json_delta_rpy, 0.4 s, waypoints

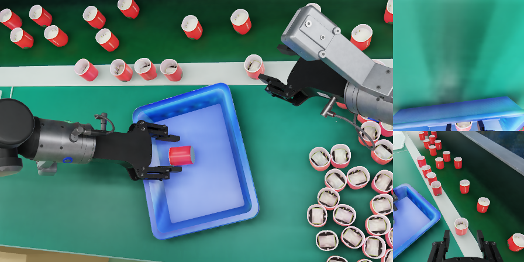R 411 -130 87, 43 75 -50, 87 -49 0, 44. L 285 38 34, 9 -64 -77, 99 14 0, 43. Camera 158 -199 707, 23 27 -93, 9 -96 -26

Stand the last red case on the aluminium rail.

{"right": {"position": {"x": 0.0, "y": 0.0, "z": -0.1}}, "left": {"position": {"x": -0.6, "y": -9.3, "z": -12.5}, "rotation": {"roll": 0.0, "pitch": 0.2, "yaw": -0.1}, "grip": 0.23}}
